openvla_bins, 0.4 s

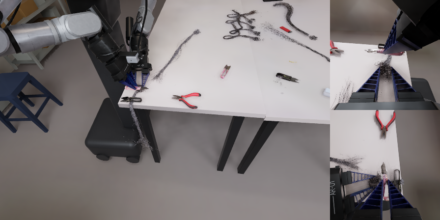R -128 -101 757, 54 62 57, -22 76 -62, 15. L -122 -106 814, 0 99 -14, -99 1 11, 33. Camera 552, -10 -64 -76

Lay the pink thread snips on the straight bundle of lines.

118 132 137 128 128 128 0 128 128 128 128 128 128 69
